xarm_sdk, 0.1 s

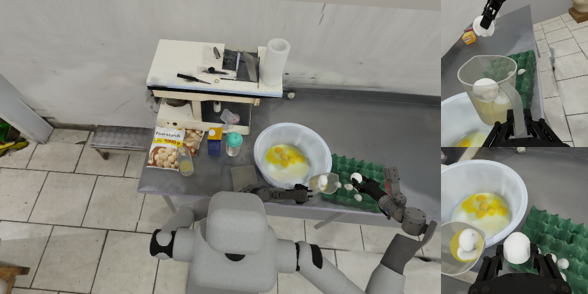R 340 -518 328, 78 26 -56, 32 -95 0, 38. L 291 -340 234, 21 -94 -27, -94 -11 -33, 15. Camera -94 43 1288, 48 3 -88, 9 -100 1
right.set_servo_cartesian([340.1, -517.8, 327.7, -179.7, -55.7, 18.2])
right.set_gripper_position(441)
left.set_servo_cartesian([291.0, -339.6, 233.5, -129.1, -65.2, -131.2])
left.set_gripper_position(180)

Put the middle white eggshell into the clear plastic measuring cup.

right.set_servo_cartesian([320.2, -483.6, 341.5, -180.3, -57.8, 21.7])
right.set_gripper_position(413)
left.set_servo_cartesian([290.9, -339.7, 233.3, -129.2, -65.1, -131.1])
left.set_gripper_position(0)
